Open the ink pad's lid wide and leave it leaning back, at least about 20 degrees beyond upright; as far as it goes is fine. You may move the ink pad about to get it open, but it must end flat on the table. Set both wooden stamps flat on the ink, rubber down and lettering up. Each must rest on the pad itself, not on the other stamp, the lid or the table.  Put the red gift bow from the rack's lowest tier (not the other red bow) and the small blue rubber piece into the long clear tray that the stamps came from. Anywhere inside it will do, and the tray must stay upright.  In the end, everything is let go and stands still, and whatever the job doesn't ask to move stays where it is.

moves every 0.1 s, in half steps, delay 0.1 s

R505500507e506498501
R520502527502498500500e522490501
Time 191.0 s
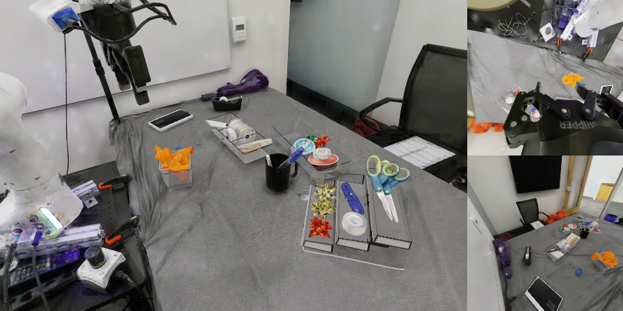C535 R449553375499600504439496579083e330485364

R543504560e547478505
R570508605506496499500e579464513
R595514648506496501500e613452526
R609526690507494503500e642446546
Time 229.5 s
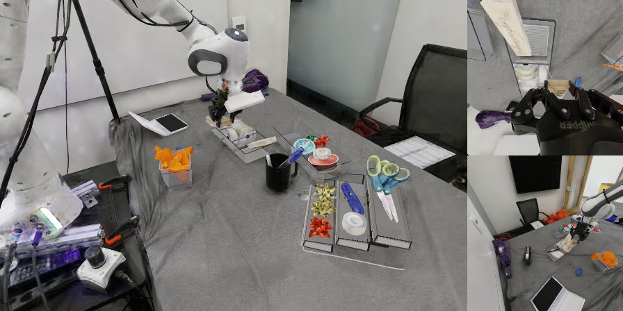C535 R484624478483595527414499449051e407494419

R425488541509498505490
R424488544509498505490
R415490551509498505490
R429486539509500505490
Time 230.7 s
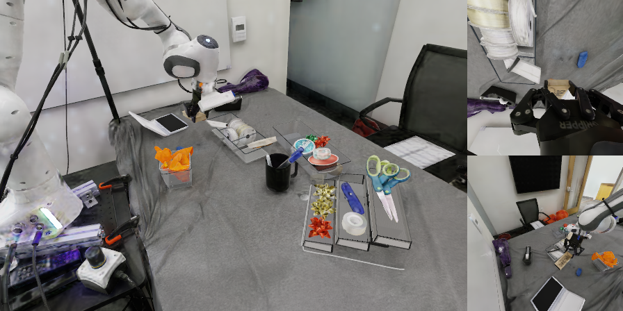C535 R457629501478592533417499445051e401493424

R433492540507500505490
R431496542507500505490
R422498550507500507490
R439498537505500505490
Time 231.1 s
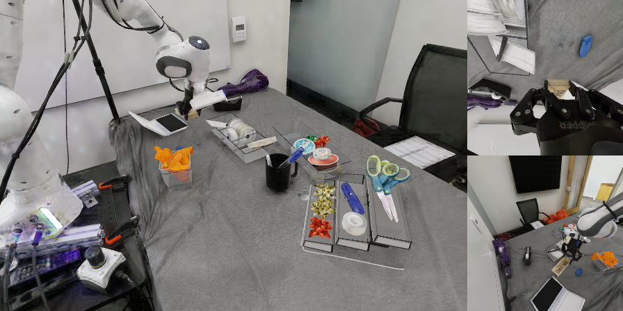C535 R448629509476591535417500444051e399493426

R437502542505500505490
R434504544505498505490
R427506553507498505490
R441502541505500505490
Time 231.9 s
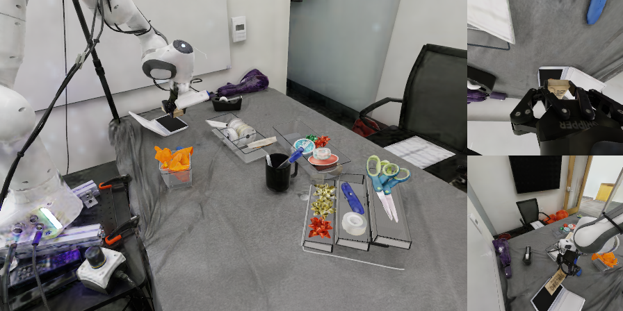C535 R430632523473589537419499442051e396495431

R447510552507498505490
R443516555507500505490
R443520555507500505490
R454540543505498505490
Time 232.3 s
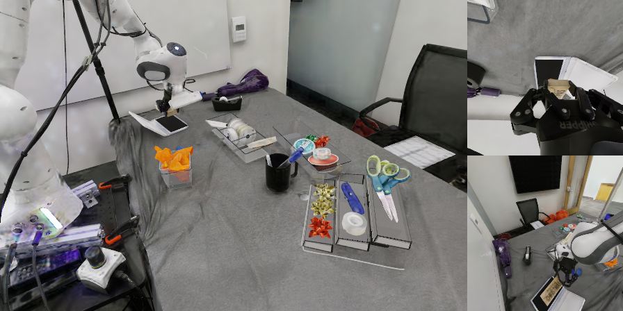C535 R421635530471587539419500441051e395497435

R468552531505498503490
R485548518
R494546511
R498538510504498501490
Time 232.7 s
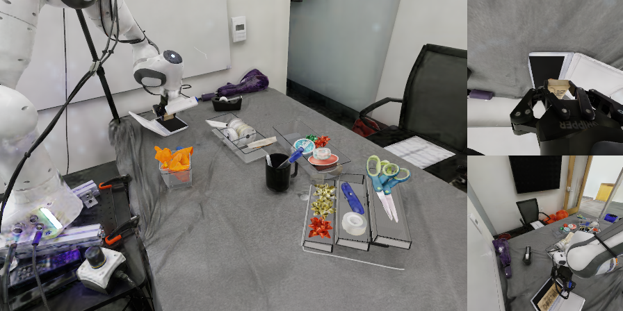C535 R416642533470587539419499441051e396502439

R498532510507498503490
R498520510507496503490
R497516508506496501490
R497512507506496501490
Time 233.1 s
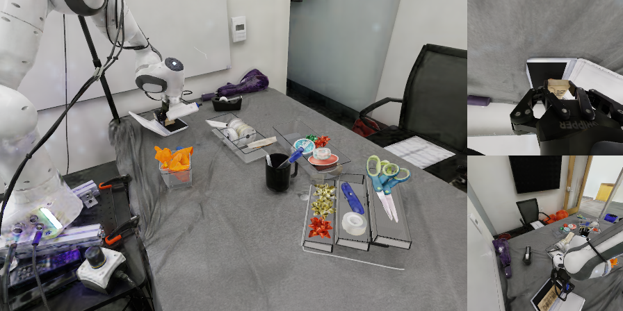C535 R416648534470587539419498441051e397506442

R497510507506498501490
R497506507507498503490
R494504503507496503490
R492504501507496503490
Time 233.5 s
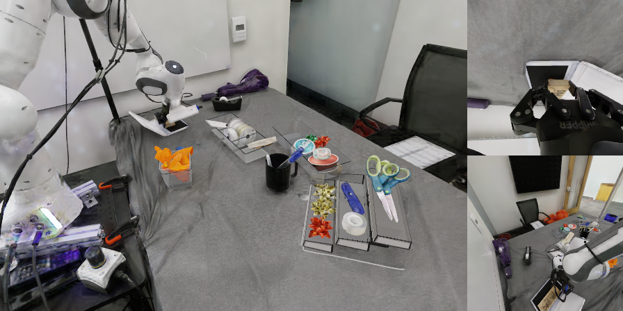C535 R416651534470587539419499442051e398508443

R490506499506496501490
R490504499504496501490
R492504499
R492502499
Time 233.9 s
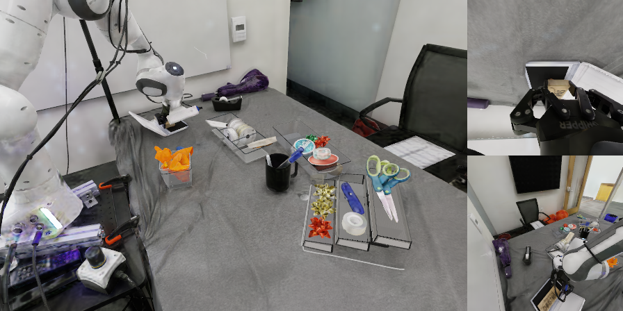C535 R416651534470587540419499442051e399508443

R492502499
R492502499
R492502499
R492502499
R494500499
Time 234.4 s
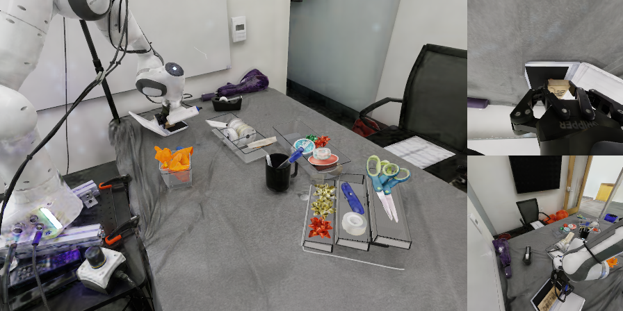C535 R416652534470587540419499441051e399508443

R496500499
R496500499
R496500499500500502519
R496500499500500502519
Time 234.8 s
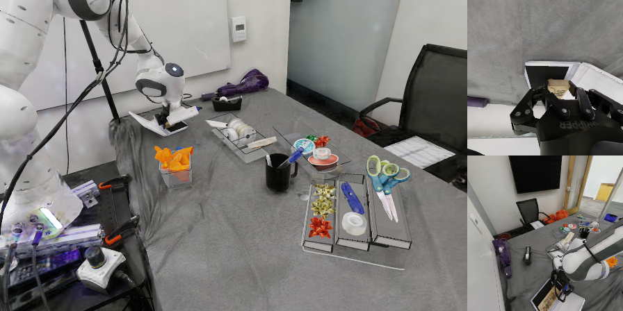C535 R416652534470586541420500440051e399508443

R496500499500500502519
R498498498500500502512
R502494500
R504492501
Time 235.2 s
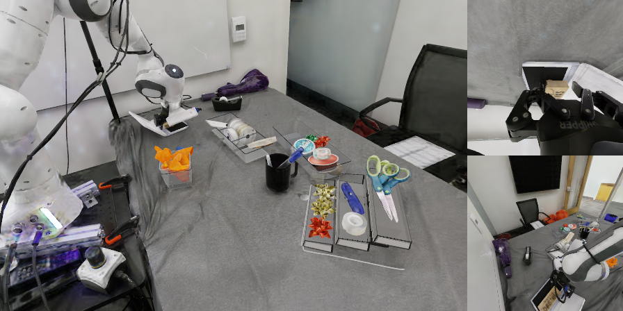C535 R415653534469586540420499440070e399509443

R502492502
R500492502
R500492502
R500492500
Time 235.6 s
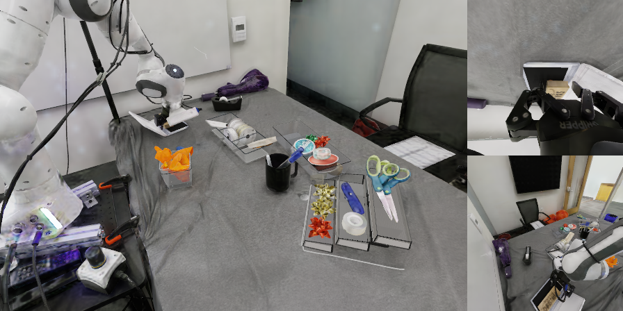C535 R415652534469586541420499440070e399509443

R500494500
R500494498
R510470484
R518446473
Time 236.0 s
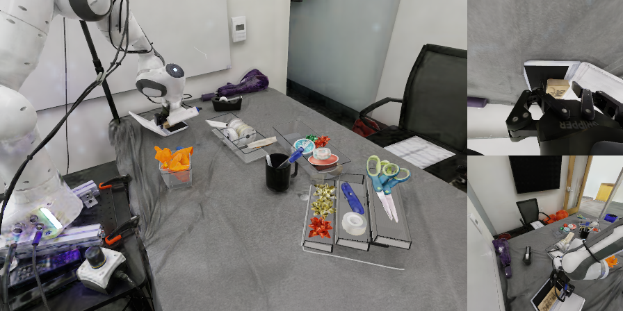C535 R415651534469586541420499440070e399508443

R542418455493502497500
R560400439489502494500
R578392428480506491500
R587392420476508487500
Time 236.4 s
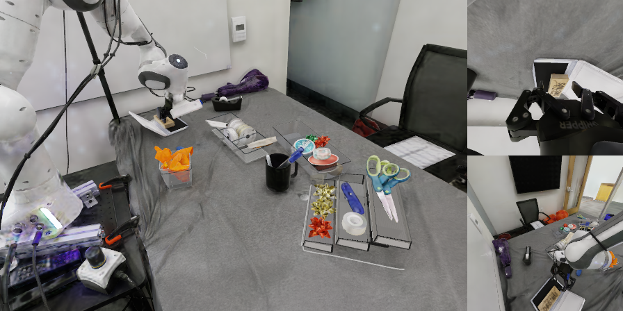C535 R422641531470586541420501440070e398502438

R582416423474510488500
R572442427476510487500
R567464433478508489500
R547484449483506492500
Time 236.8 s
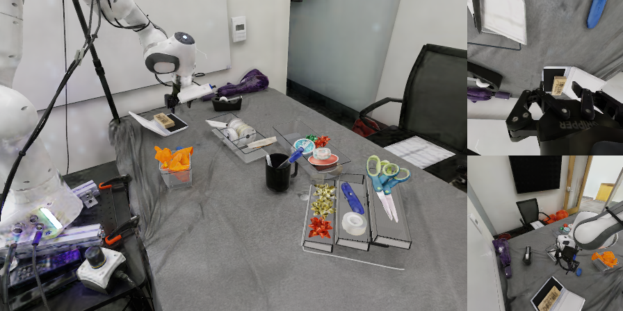C535 R437627521476591534418500442070e394494430

R549492450483506492500
R557496449483508492500
R569496445482508490500
R556496457485508492500
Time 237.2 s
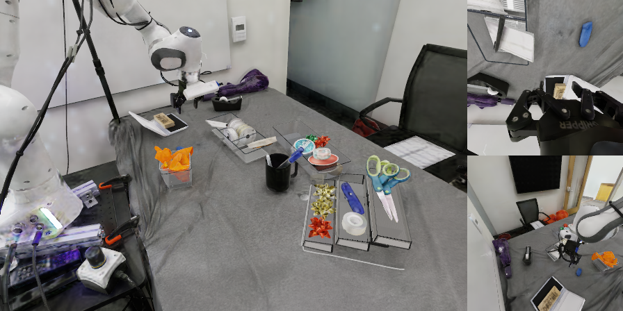C535 R445625513480594528417499444070e394492428

R561494459485506492500
R567492460485506492500
R576492454484508490500
R563494464487506492500
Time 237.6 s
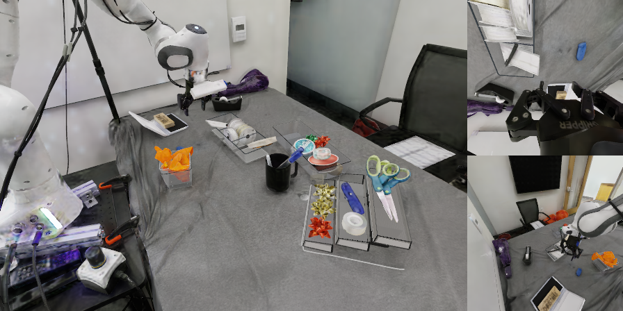C535 R455625506483596524416499445070e395492427

R567494464487506492500
R571496461484506490500
R582496455482508490500
R570500465485508492500
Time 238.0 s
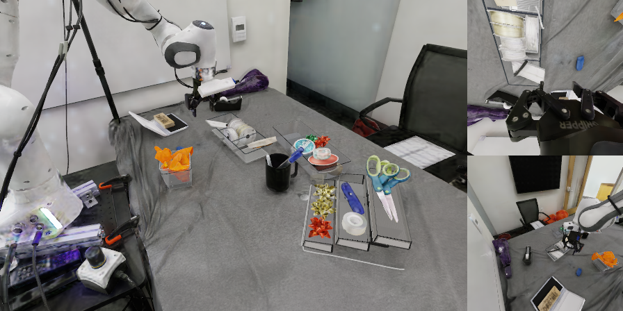C535 R464623499487597519415499447070e396492426

R574502465487508492500
R580504464484508490500
R589504459482508488500
R574506469484506490500
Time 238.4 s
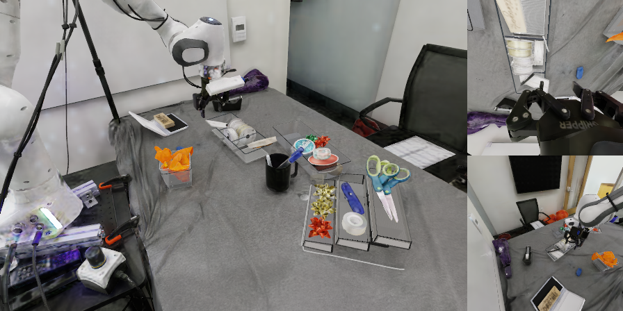C535 R474621492490598515414499449070e398492425

R576506469484506490500
R580506466484506490500
R591504458482508490500
R576504469485506492500
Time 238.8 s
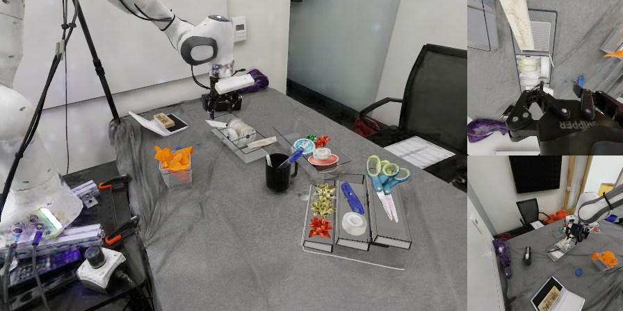C535 R483621485493599510413500450070e400494426

R580504466485506492500
R584506465486506490500
R591506460484506490500
R576508469487504492500
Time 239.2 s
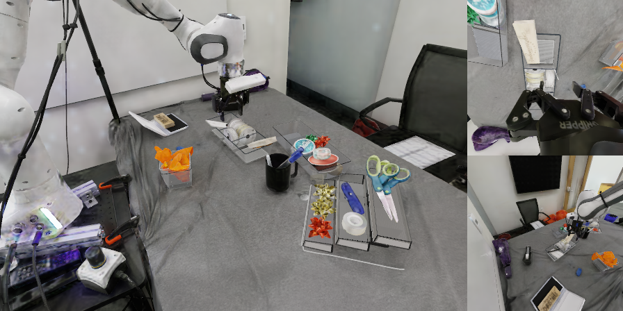C535 R493620478496600506412499452070e404496426

R580508468489504494500
R584510465491502493500
R591510460491500493500
R580510466491498493500
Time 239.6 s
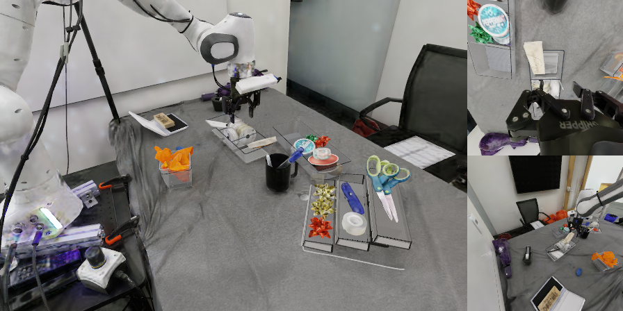C535 R503620472498600504411500454070e408499426

R573512471491498495500
R564512478491498495500
R558510483493496495500
R555510486493496495500
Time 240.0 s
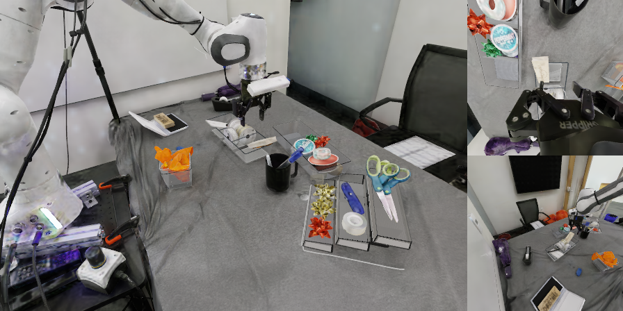C535 R511620466498600503411500455070e412502425

R547510489493496497500
R541510492493498497500
R538510496493498497500
R534510497495498497500
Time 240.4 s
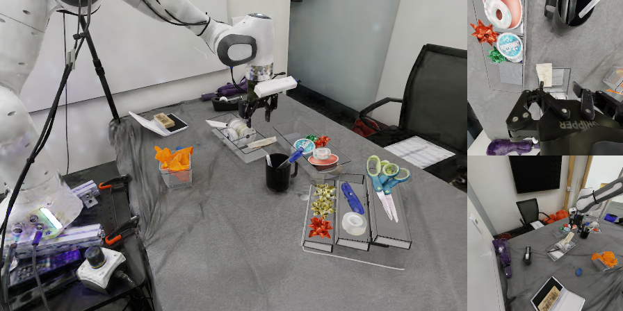C535 R516620463498600502411500455070e415504425

R534510497495496497500
R532510497495496497500
R528510500495498497500
R523510505495498497500
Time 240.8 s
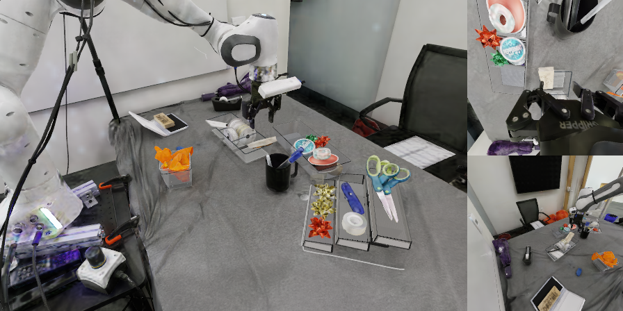C535 R519620461499600502411500455070e416505425

R517510508495498497500
R516510510495498497500
R514510510495498497500
R513508508495498497500
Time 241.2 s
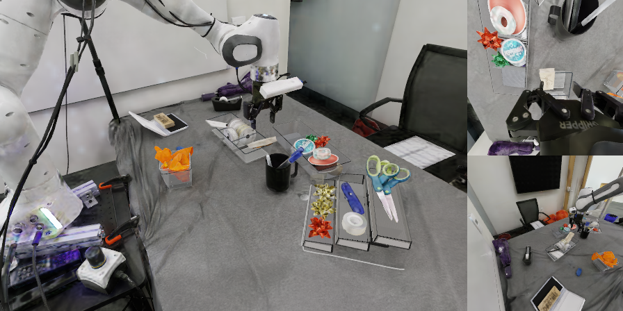C535 R520620461499600502411500455070e417506425

R511508506
R509506505
R505504503
hold
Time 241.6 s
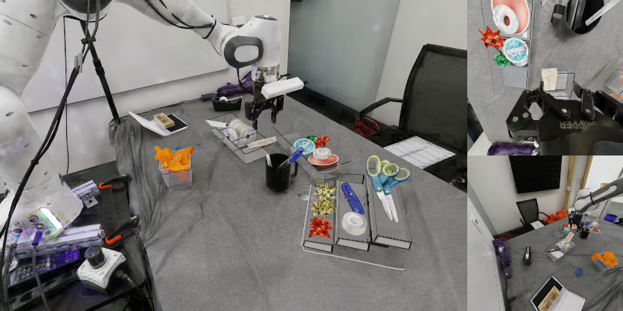C535 R521621462500600501411500454070e417508426

hold
R499496496
R499496496
R498498498
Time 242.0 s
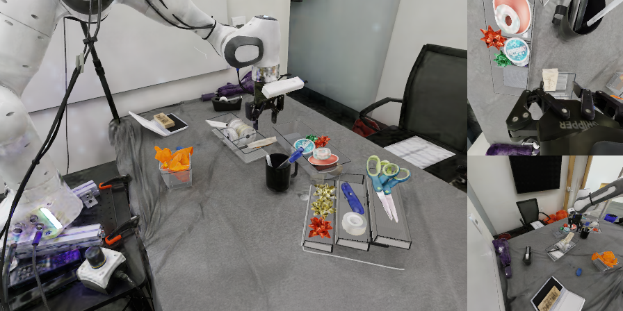C535 R522622462500600500412500453070e418508426

hold
hold
hold
hold
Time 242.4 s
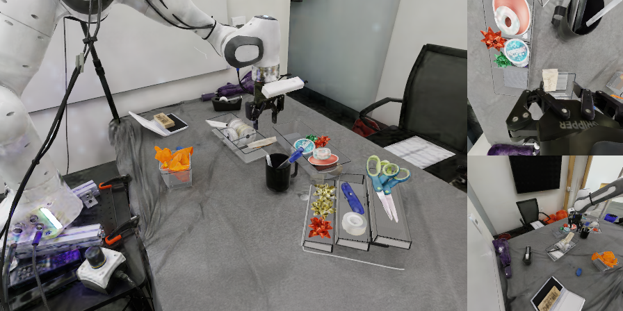C535 R522621462500600500411500454070e418508426

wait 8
R508526501500492500500
R518546501500486500500
R525558502500484500500
R527566506502484500500
R532566509504488497500
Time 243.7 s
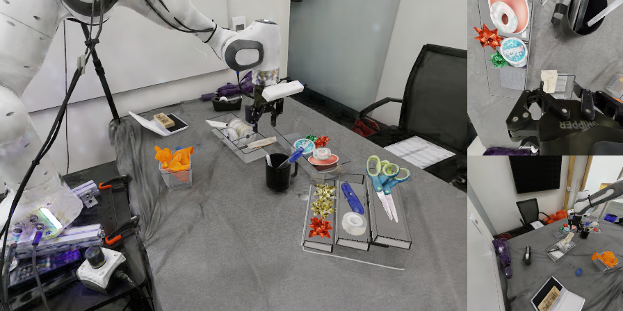C535 R521625461499600498413498451070e419510427

R532558511506490497500
R532546513505492495500
R531538516505492495500
R529532518507492495500
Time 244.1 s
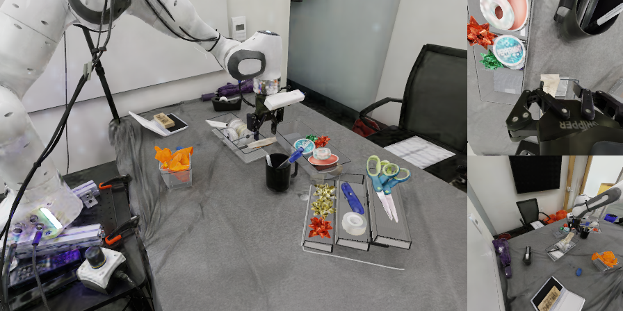C535 R522632460498600497414497449070e421514428

R527532518507494495500
R527534516507494495500
R524534515507494495500
R524536515507494495500
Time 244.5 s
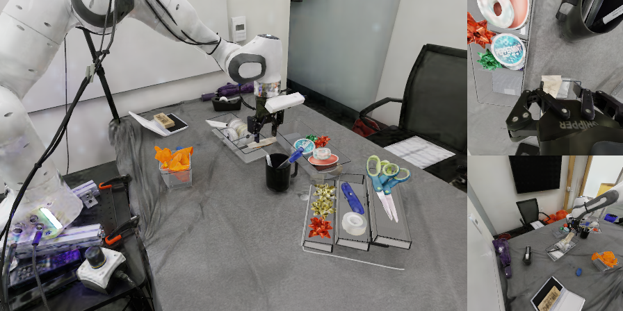C535 R522635461498600497414497449070e422516428

R524532513508496497500
R524530511508496497500
R522530511508496497500
R522530511508496497500
R522530509508496497500
R522530511506496497500
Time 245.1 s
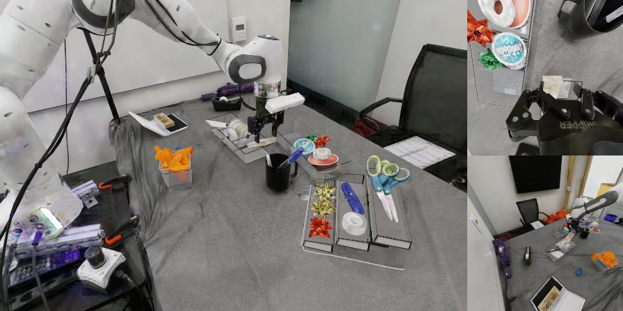C535 R522635462498600498414497448070e422516428

R519528507506496497500
R517528504
R515526504
R515522506
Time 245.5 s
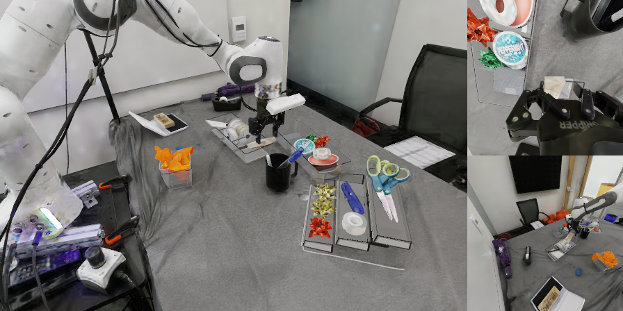C535 R523637462499600498415498448070e423517428

R513510508
R510498511
R505492509
R501490506
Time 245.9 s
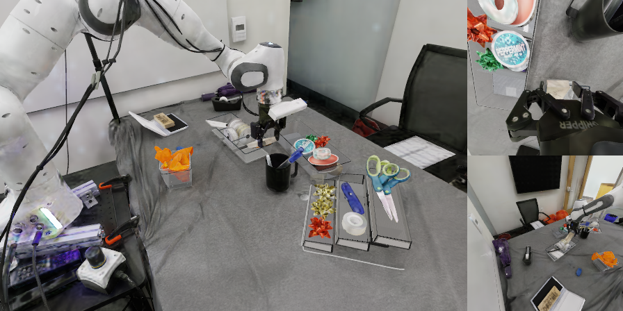C535 R525640462500600500415500447070e424520428

R498494502
R496498499
R493498497
R493498497
R493498497
R493498497
R493498497
R493498497
R493498497
R493498497
R496498499
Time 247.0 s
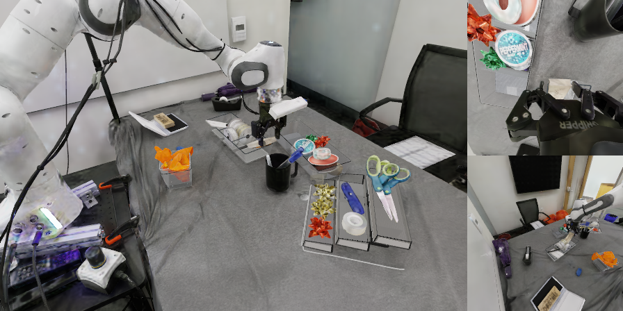C535 R525639463500600500416500447070e424520428

R496496499
R496496499
R498496500
hold
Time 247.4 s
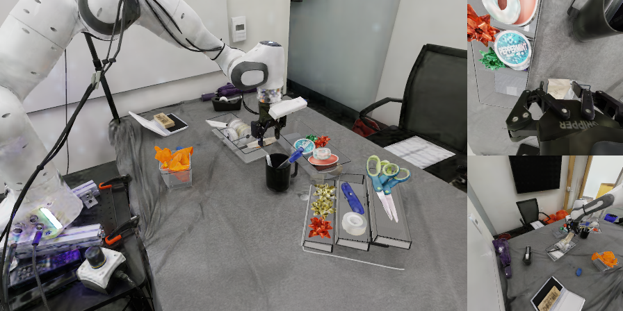C535 R525639463500600500415500447070e424519428

hold
hold
R498502500498500500460
R498502498498500500460
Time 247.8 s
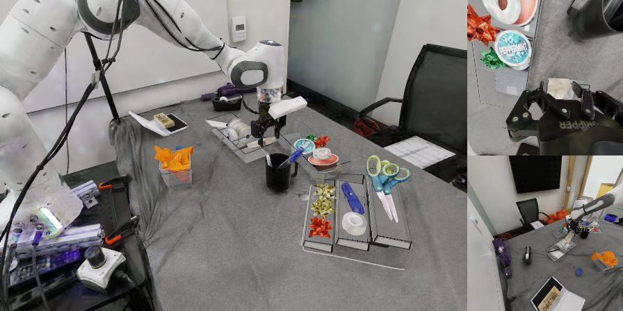C535 R525639463500600501415500447068e424519428

R500500498498500500460
R500500500498500500460
R500500500498500500460
R500500500498500500460
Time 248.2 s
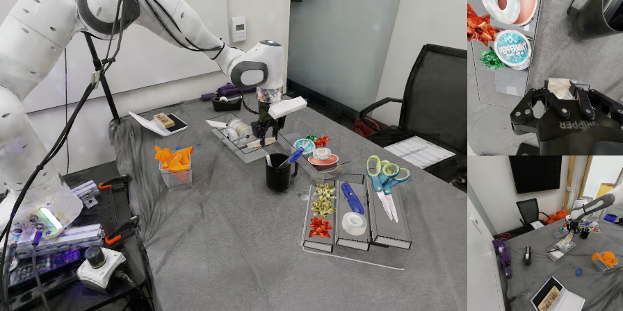C535 R525639463500600501415500447051e424519428

R500500500498500500460
hold
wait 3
R505480493500500502490
R510460486504500501490
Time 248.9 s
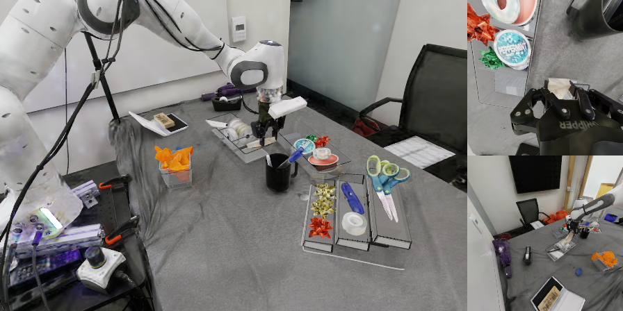C535 R525639463499600500416500447051e424519428

R510426488518500510490
R511398490531500516490
R497384508542500522490
R483382525548500523490
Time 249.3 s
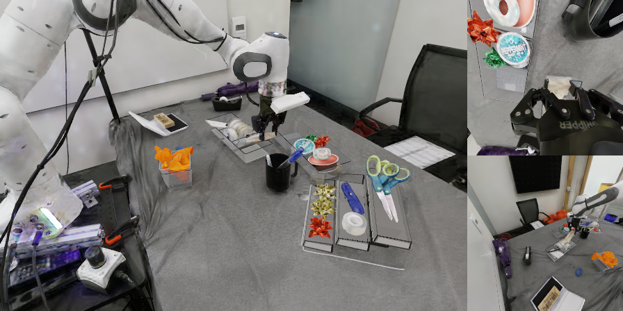C535 R524630461493600505415497447051e424515425

R462420546539500516490
R445460563530498510490
R432494573521498507490
R422512574517498506490
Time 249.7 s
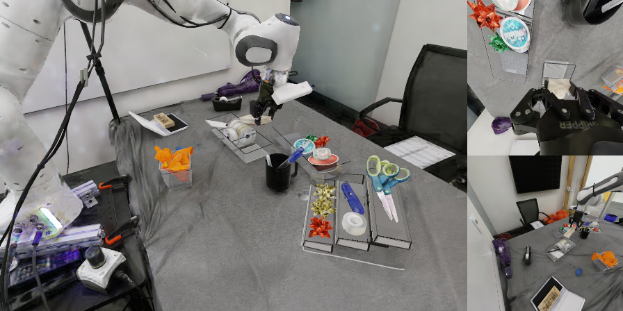C535 R519618467484596522416498446051e423509419

R425518568512500502490
R432514563512502498490
R457508541510504497490
R459504540512504496490
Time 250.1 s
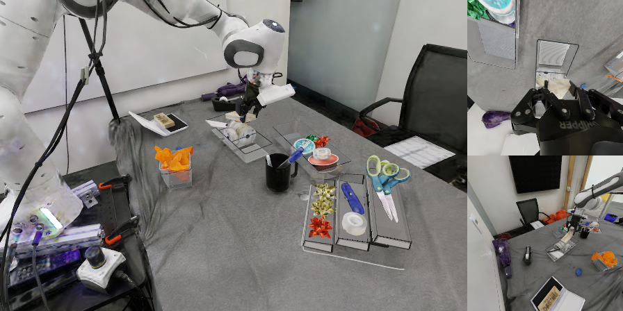C535 R506621478478594525418496443051e420507421

R458504543512506496490
R449508552512506496490
R463506540509506495490
R460506542509506495490
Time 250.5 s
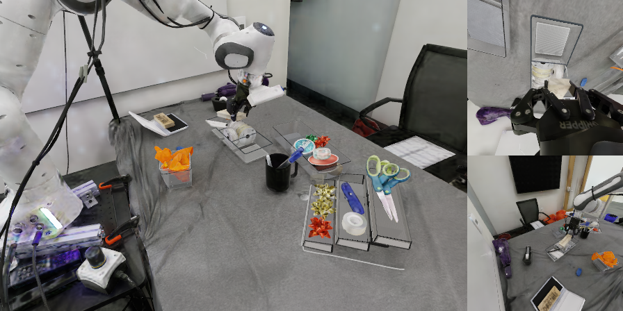C535 R498622485476593527419496442051e417505422

R456506545509508495490
R449508552510508497490
R463506540509508495490
R462506542509508495490
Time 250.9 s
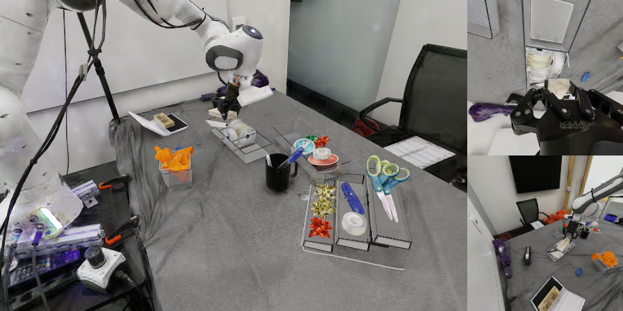C535 R489624492474592529419496441051e414503424

R460506544510508497490
R451508552510508497490
R467504539508510497490
R466506541507510495490
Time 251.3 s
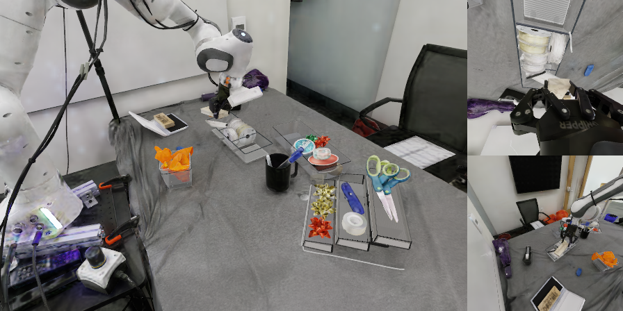C535 R480626500473591532420497440051e412502425

R462506544508510497490
R453508551508510497490
R467506539508510497490
R466506541508510497490
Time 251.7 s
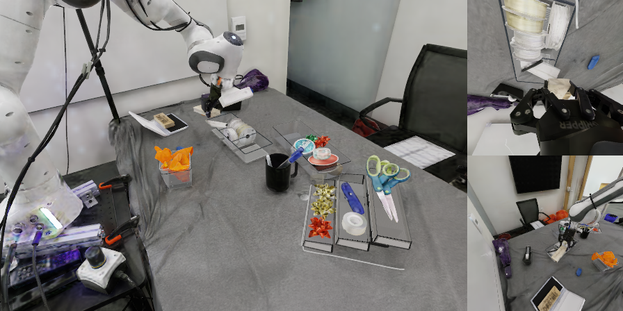C535 R471627507471590533421497439051e410502427

R464506546508510497490
R455508553508510497490
R471506539505510495490
R468508541506510497490
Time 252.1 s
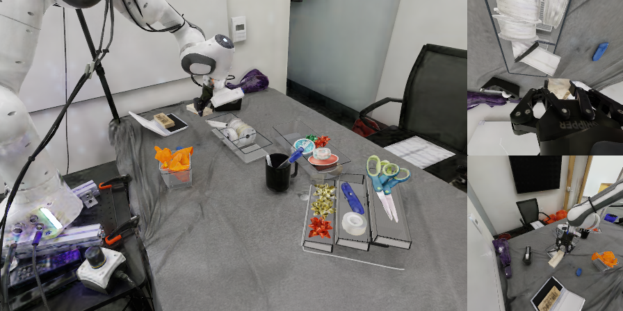C535 R462629515469588535421497438051e408502429

R466508545508512497490
R458510555508512497490
R474510540506510497490
R470512543506510497490
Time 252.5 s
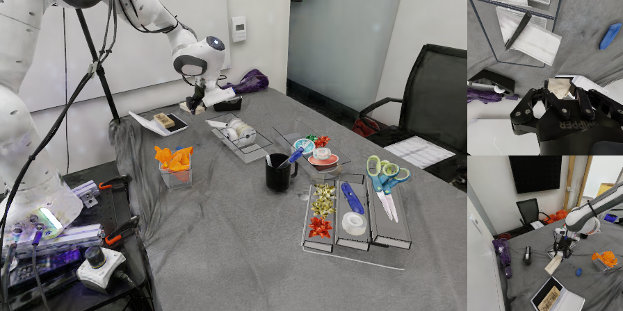C535 R453630522468587537422498438051e406502431

R469516547508510497490
R462520556508512497490
R476520544506510497490
R474524546506510497490
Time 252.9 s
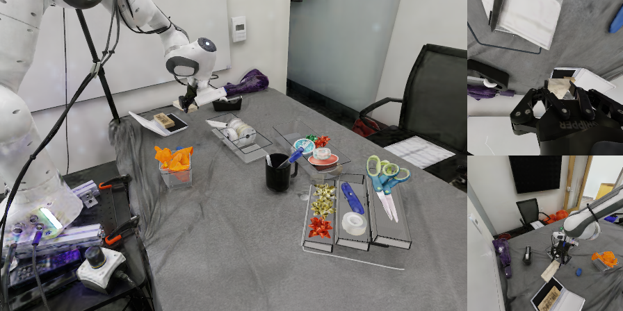C535 R444631529467586539422498437051e404502433

R473528550506510497490
R472530555508512499490
R479552548506512497490
R493570535506512497490
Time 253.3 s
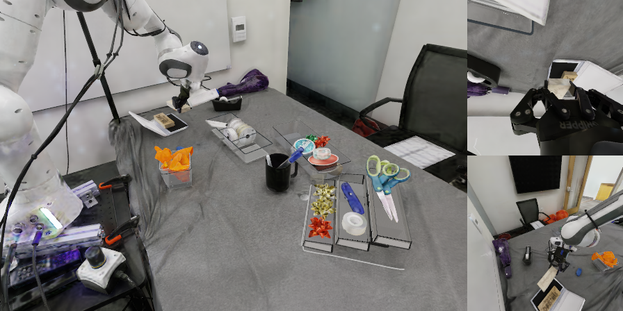C535 R436633535465584541422498437051e403504436

R511562523503510495490
R523564517505510495490
R530560514505508493490
R530552514507508493490
